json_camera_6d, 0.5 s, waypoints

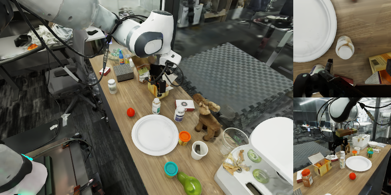R 44 -35 732, -3 71 70, -31 -67 67, 83. Camera 644, 0 -69 -72
{"arm": {"position": [0.044, -0.035, 0.732], "rotation": [-0.951, 0.198, -0.238, -0.308, -0.673, 0.672], "gripper": 0.083}}

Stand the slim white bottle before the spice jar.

{"arm": {"position": [0.050, -0.011, 0.734], "rotation": [-0.901, 0.311, -0.303, -0.434, -0.644, 0.630], "gripper": 0.083}}
